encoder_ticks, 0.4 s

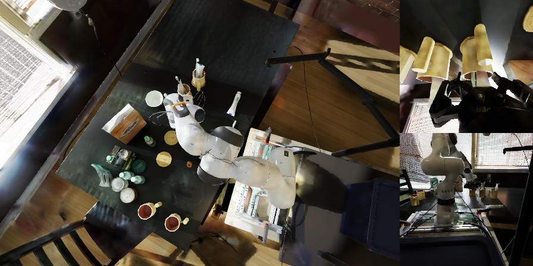R joints 13 48 -32 -107 141 166 -116, 638 -262 100, 62 -25 -74, 38 92 1, 88. Camera 321 139 1337, 8 -23 -97, -95 -32 0
2197,2590,1687,835,3649,3939,732,88

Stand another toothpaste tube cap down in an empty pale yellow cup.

2222,2528,1675,773,3655,3956,716,88
